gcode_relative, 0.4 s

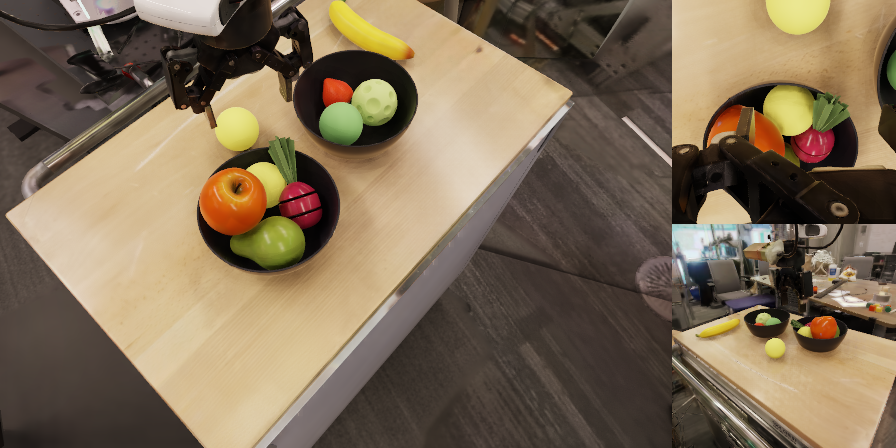R 580 -130 133, 1 -6 -100, 36 93 -5, 87. Camera 891 -336 557, -30 34 -89, 75 66 0

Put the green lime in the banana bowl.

G91 G1 X50.7 Y-11.5 Z35.4 A-3.6 B1.1 C0.0 S86.8
